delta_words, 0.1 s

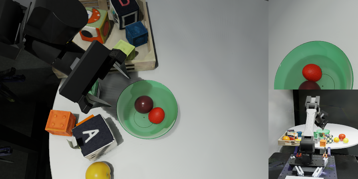R -44 408 195, 73 62 -28, -57 33 -76, 74. Camera 543, -1 90 43, 100 1 0

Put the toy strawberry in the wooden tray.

R right 2 near 1 tipaway 0 close 1
